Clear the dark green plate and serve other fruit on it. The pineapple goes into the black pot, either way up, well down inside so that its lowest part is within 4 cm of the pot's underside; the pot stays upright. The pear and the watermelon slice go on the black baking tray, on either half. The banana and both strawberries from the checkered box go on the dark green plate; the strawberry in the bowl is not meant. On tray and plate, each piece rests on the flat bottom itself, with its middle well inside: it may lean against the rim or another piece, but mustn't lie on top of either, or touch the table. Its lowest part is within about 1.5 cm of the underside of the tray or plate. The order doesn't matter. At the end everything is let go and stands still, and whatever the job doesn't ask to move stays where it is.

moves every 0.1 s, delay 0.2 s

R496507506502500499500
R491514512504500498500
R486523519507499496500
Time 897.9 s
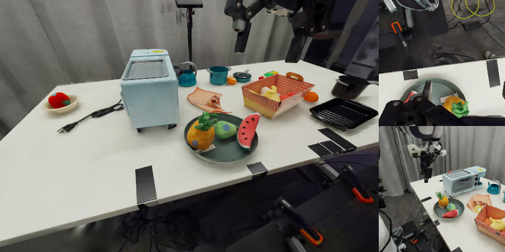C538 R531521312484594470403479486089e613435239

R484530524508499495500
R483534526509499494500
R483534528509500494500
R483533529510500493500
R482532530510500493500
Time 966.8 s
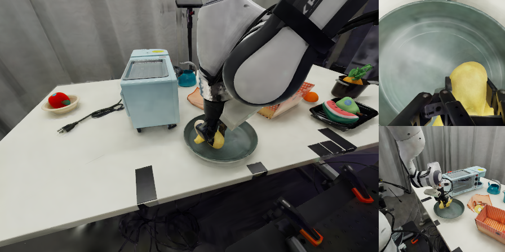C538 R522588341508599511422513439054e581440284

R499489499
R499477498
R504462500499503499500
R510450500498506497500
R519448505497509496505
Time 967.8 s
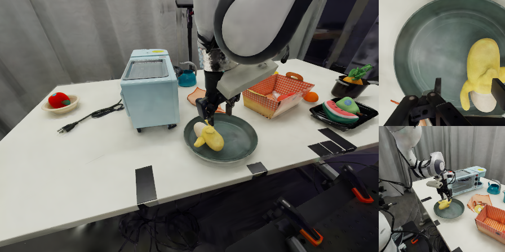C538 R528571349514598510415517450069e588436278

R537479520494509497505
R535480519494509497500
R534481519494509497505
R534483519494509498500
R534485520494509498505
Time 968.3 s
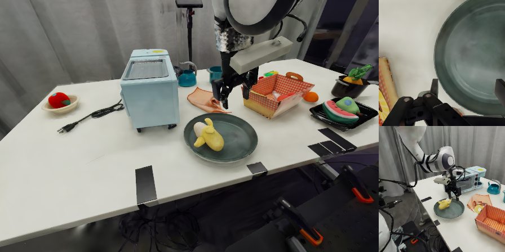C538 R542565360521598506410521463075e591436279

R534487521493509498500
R533490522493509498505
R532493523493509498500
R531495524493509498505
R531497524493509498500
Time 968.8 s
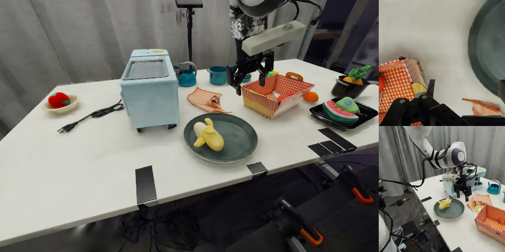C538 R556560371525597500406525475083e592436282

R530498525493509498505
R530499525493509498500
R530500526494509498500
R530501526494509498500
R530502526494510498500
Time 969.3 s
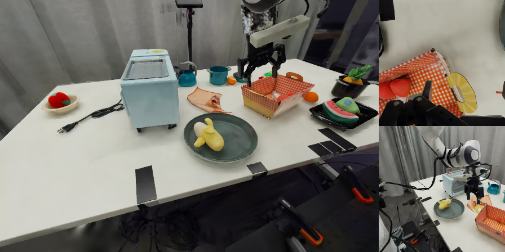C538 R570559384530595493405529488089e591440290

R530504526494510498500
R530506526494510498500
R529508526494510498500
R528510526494511499500
R526512526494511499500
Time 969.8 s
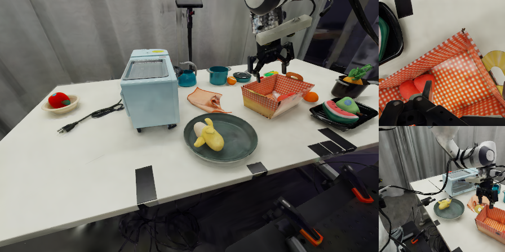C538 R583561394533593488406533498089e590444299

R525514525494512499500
R523517525494513499500
R513513516495510501500
R510514515495510501500
R507513512495509502500
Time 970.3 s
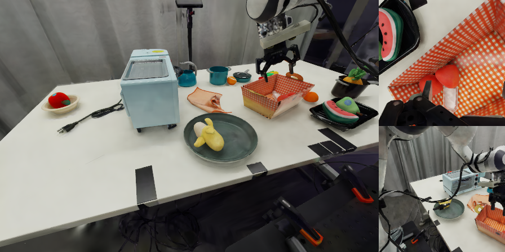C538 R596567405537591481409539510089e589453311

R507511511495509502500
R503509507496507503500
R502508505496506503500
R500507503496505503500
R500506502496505504500
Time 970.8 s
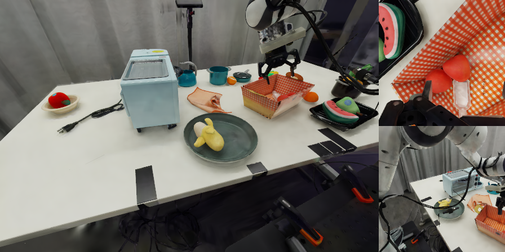C538 R601571410538589477411542516089e589459317

R499505502496505504500
R499505501496505504500
R499505500497504504500
R498505500497504504500
R497504499497504505500
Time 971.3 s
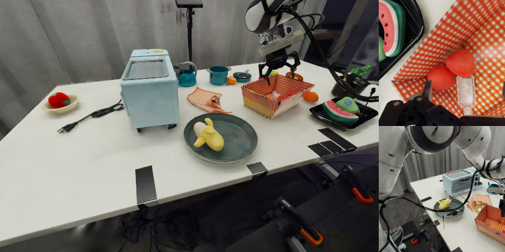C538 R604573412539589475412543518089e589463320

R496502497497504505500
R495500496497503505500
R494499495497503505500
R493498494497503505500
R492498493496503505500
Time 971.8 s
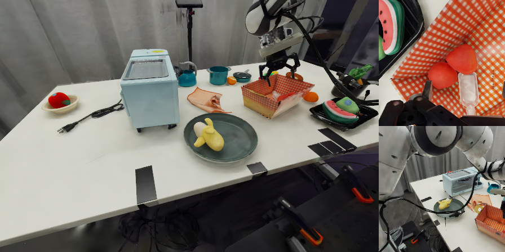C538 R605575414539589475412544519089e589464322

R492499493496502505500
R494499495497501504500
R496500497498500503500
R498500498499499503500
hold
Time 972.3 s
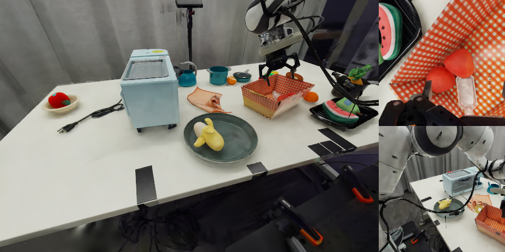C538 R603574412535589472411541521089e589465322

hold
hold
hold
hold
hold
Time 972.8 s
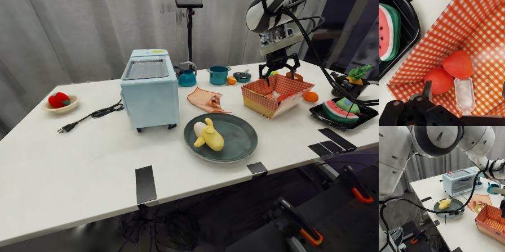C538 R603574412534590471411540520089e590465323

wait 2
R502506499500504498500
R504512498500507497500
R508520495500507497500
R510527492500506497500
R513534490500505497500
R514539489501504498500
R515539488501503498500
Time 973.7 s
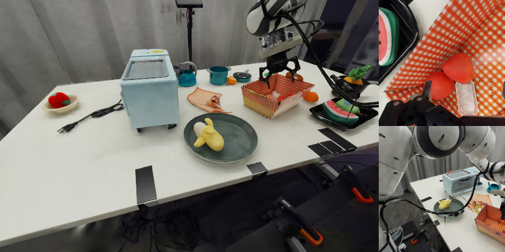C538 R605580410534589469412542523089e590467324

R514536488501503498500
R512529490502502498500
R509522492502502498500
R506515495502502498500
R505510496502502498500
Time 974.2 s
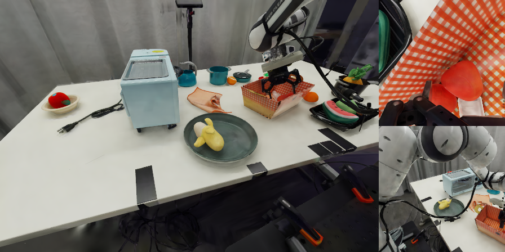C538 R609591407534589468412542523089e591469325

R504507498502502498500
R504506498502502498500
R504505498502502498500
R504505498502502498500
R504506498502502498460
R504505497501501498460
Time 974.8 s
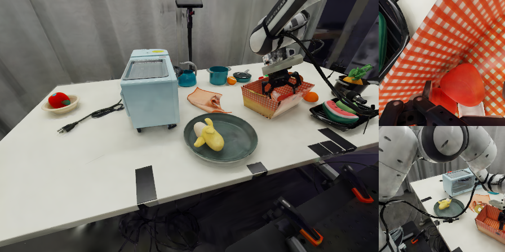C538 R609592406534589468412542524087e591469326

R502503498500501499460
R501501499500500499460
R500502499500500499460
R500502499500500499460
R499501500500499499460
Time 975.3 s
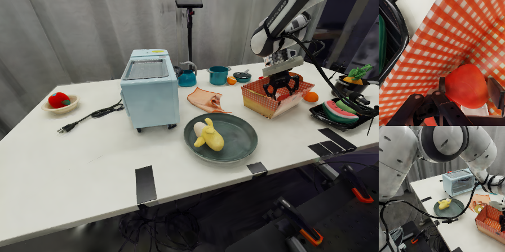C538 R610593406534589468413542526048e591469326

R498501500500499500460
R498489500500499500460
R498477500500500500460
R494462496501497502490
R491449492501494504490
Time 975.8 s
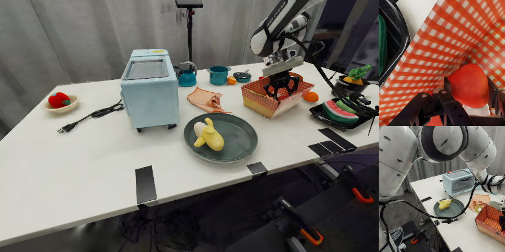C538 R610592406534589469413543526046e590467324

R485445482501491506490
R480446474500489507490
R476453466500488508490
R472459463501488508490
R471466462501487508490
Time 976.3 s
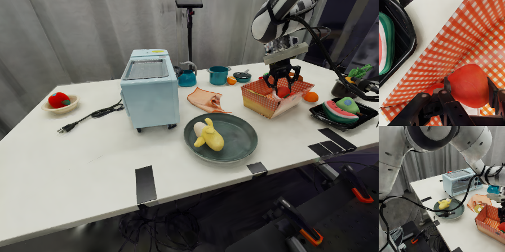C538 R602577403531592475409536519046e591457315

R470470463502487508490
R469473463502487509490
R469475463502487509490
R468477463502487509490
R467478463503487509490
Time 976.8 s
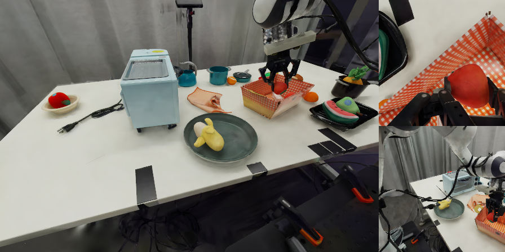C538 R590570392526594480405528509046e592447304

R466480463503487510490
R465482463503488510490
R465484463502488510490
R465486463502488510490
R464489464502488510490
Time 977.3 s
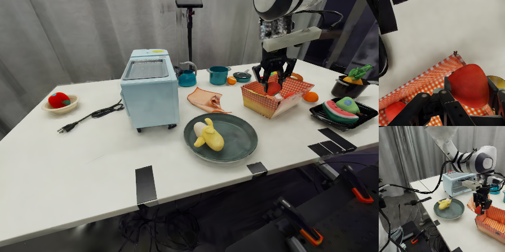C538 R575566379519597487402519495046e594439291

R464491465503488510490
R465494465503488510490
R465496465503488509490
R465499466503488509490
R465501467503488509490
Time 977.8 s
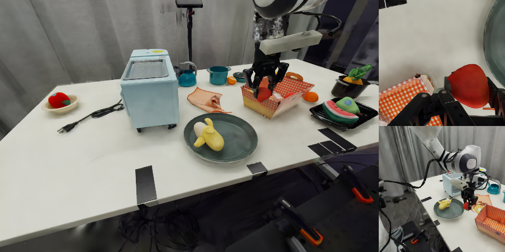C538 R562566368512599491402510484046e595436282

R466504469503487510490
R467507470503487510490
R478503479502490507490
R481505482502491506490
R483505486502491506490
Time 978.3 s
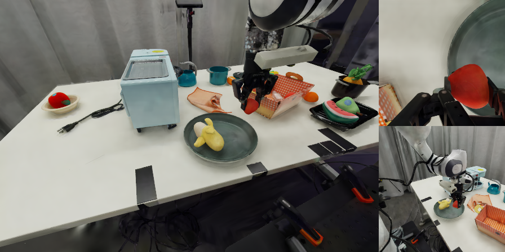C538 R549571356503600496404502471046e595435277

R482506487502491507490
R486503490501493506490
R488503492501494505490
R489502495501495504490
R489502496501495504490
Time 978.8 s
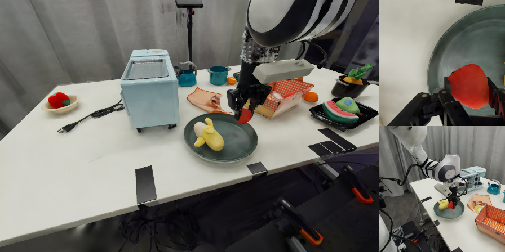C538 R544575351498600497406497465046e594435276

R489502497501495503490
R489503497501496503490
R490503498500496503490
R490503498500496503490
R490503499500496503490
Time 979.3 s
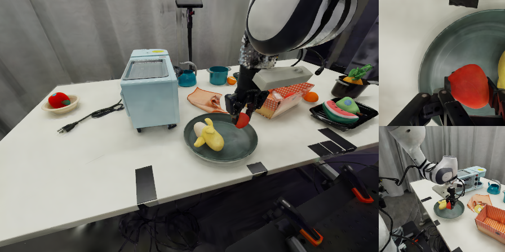C538 R542577349496600498407495463046e593435276

R492501501500496502490
R493499502500497502490
R494498503500497502490
R495497503500497502490
R495497503500497502490
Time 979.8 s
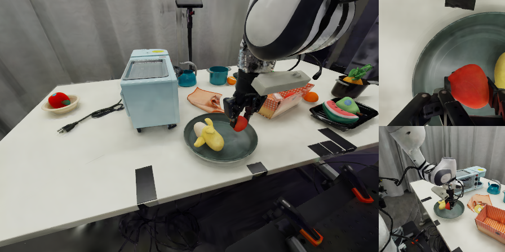C538 R541579348495600498408495461045e593435277

R495497503
R496497503
R497498504
R498498504
R499498504
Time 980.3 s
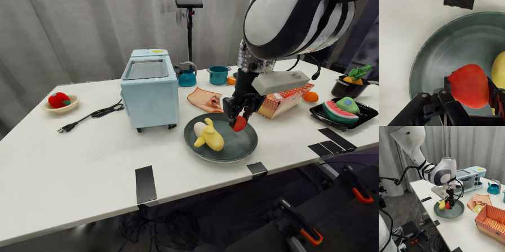C538 R540578348494600498409493459045e593435277

R500498503
hold
hold
hold
hold
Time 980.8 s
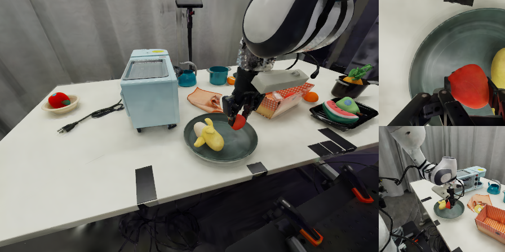C538 R539578349493600499409493459045e592435278

hold
R500509501500500499490
R500516503501500498490
R500527504
R499534505
R499534505
R499531505
R499524505
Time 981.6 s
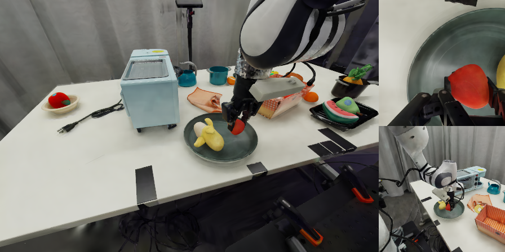C538 R540586348494600498409494459045e589437283

R499519506
R499512505
R499507505503499500490
R499503504503499500490
R499501504503499500490
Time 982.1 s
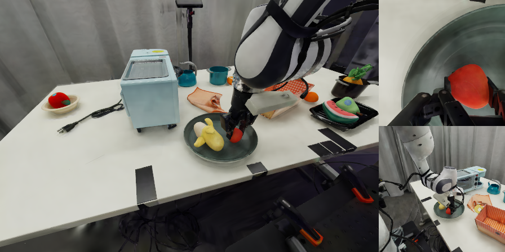C538 R539592349494600498409494460045e586440288

R499501504
R500501503
R500502502502499499519
R501502501501499499519
R501502500501500499519
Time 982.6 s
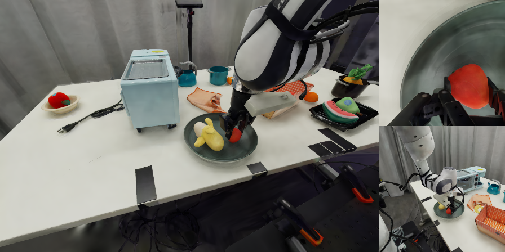C538 R539592350494600499409495458049e586440288

R501501500500501500511
R503488501500501499500
R505476501
R512464507500499496500
R518454510500498494500
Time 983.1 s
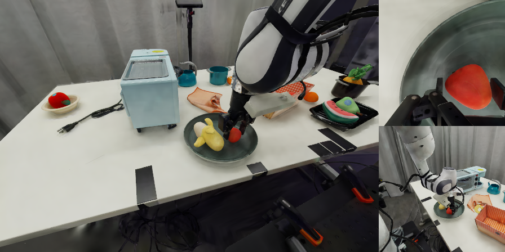C538 R539591351495600501410496458063e587439287

R525451516500498492500
R530453518500498492500
R533459520500498492500
R535464521500498492500
R536469522500497491500
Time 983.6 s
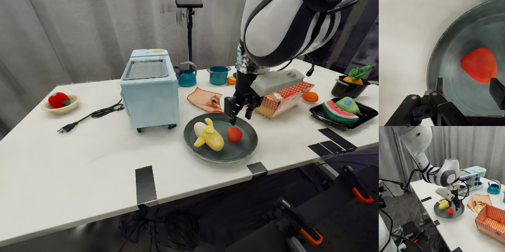C538 R547578357503600502411503455063e592436282

R536471524500497491500
R536474525499497491505
R536475525499497492505
R536477526499496492500
R537478527499495492500
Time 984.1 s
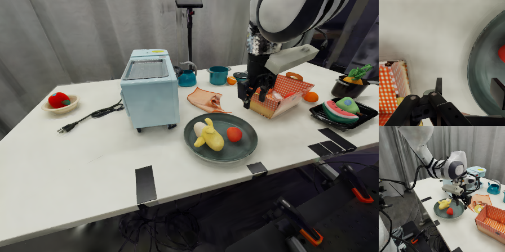C538 R561569369514599505413515454068e596435279

R537481527498495492500
R537483528498495492500
R537487529498495491500
R537490531498495491500
R536493531498495491500
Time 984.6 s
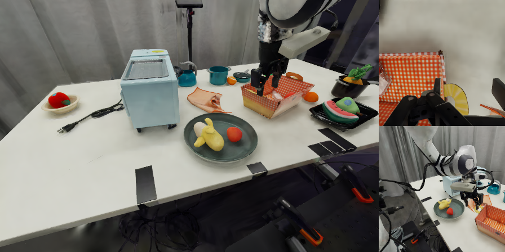C538 R575563379523597507416524451068e597436282

R536496532498495491500
R537499532498495491500
R537501532497495491500
R537504532497495492500
R536506533497495492500
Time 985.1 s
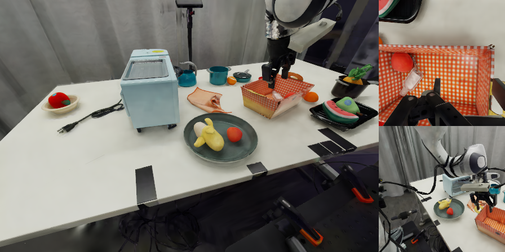C538 R589563391532594510421533448068e597438288

R536510533498495491500
R534513533498495491500
R523510524498496494500
R519512523499496495500
R516512521499496495500
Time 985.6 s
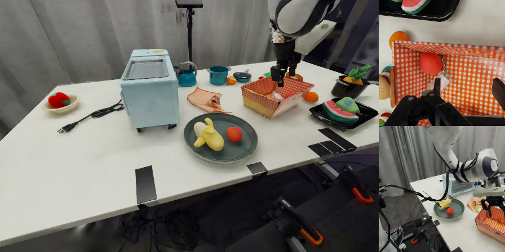C538 R602567401541591510426540446068e595442296

R516512521499496495500
R512509517499496496500
R511509515500497497500
R509507513500497498500
R509506512
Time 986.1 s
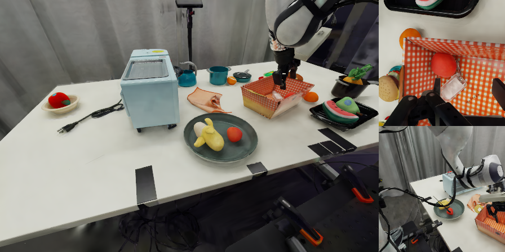C538 R606571405545588511430543443068e594445302

R508505511500498498500
R507504510
R506504510
R506504510500499498500
R506504510
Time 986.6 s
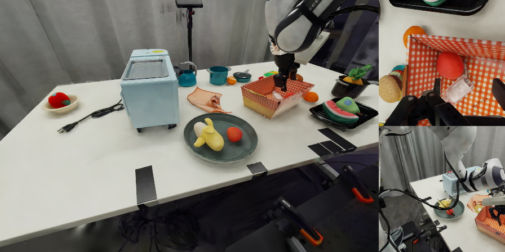C538 R609574408547587512432545442068e594447305

R504502508
R502500506
R501499505
R501498504
R501497504
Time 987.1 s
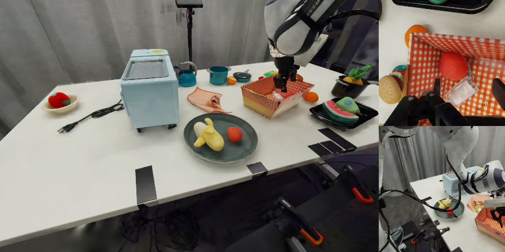C538 R611575409548587513433546442068e593448306

R500498503
R500499502
hold
hold
hold
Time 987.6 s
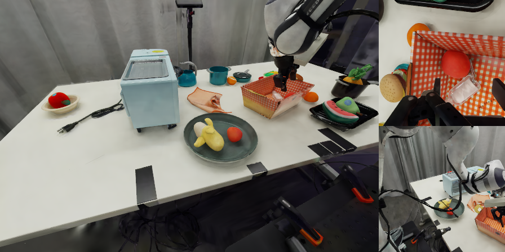C538 R611575410548587513433546442068e593449307

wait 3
R503508502498496495500
R506516504496492491500
R508521505495491488500
R509523506495491488500
R513524507497495491500
R517525507498498494500
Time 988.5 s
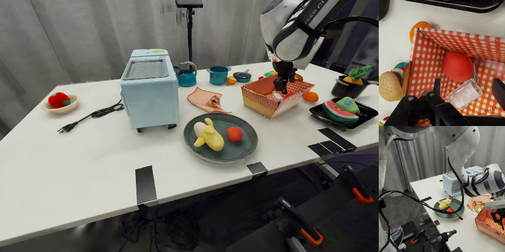C538 R613581411555582514443549435068e591452311

R520525507
R520526508
R516523508
R513520507
R508513506
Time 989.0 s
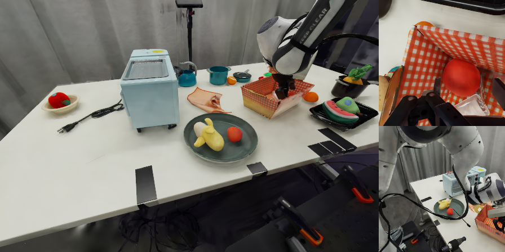C538 R620590412558580513446550432068e590457316

R504507504
R501503503
R500502502
R500502502
R500502502
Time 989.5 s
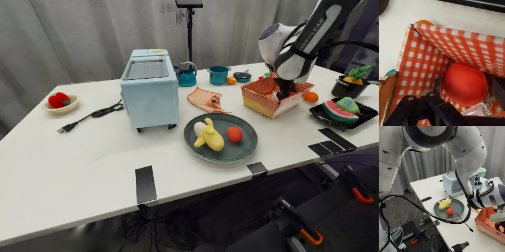C538 R621592413558580513446550432068e590460318

R501503501502501501460
R501503501502500501460
R501503500501500501460
R500503498500500501460
R499490497499500501460
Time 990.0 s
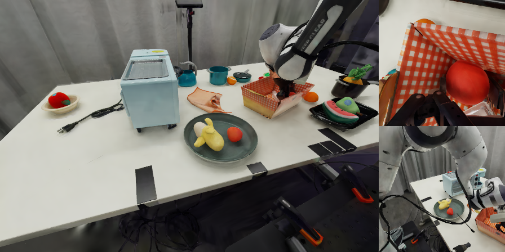C538 R622592414558580515446551434046e590460318

R499477497499500500460
R494459494498498503460
R489442491496496505460
R482437483494495507490
R476441474493494509490
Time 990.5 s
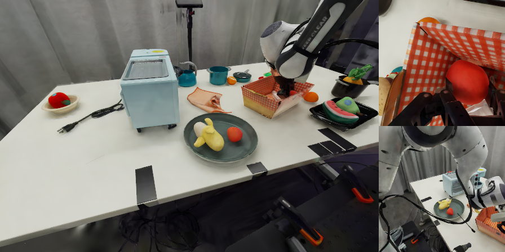C538 R621584417556581517447551433042e592456314

R469452465492494509490
R464461460491494509490
R461469458491494509490
R459473458491494510490
R458476458491493509490
